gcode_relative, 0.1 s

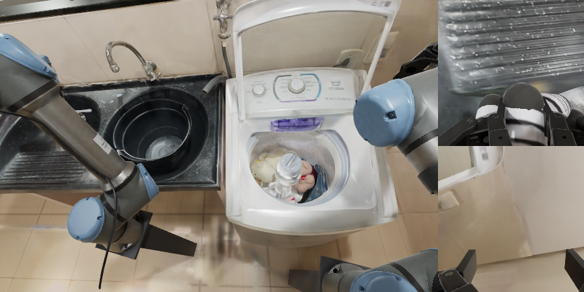R 522 -443 435, 96 -25 -12, 5 -26 96, 88. L 343 841 46, -46 8 -89, -7 99 12, 35. Camera -3 -102 821, 43 23 -87, 25 -96 -14

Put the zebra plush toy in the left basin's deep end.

T1 G91 G1 X-12.7 Y16.4 Z-14.5 A-2.1 B5.4 C7.0 S87.2
T2 G91 G1 X1.4 Y-1.4 Z-11.0 A-0.6 B0.0 C-0.7 S0.2
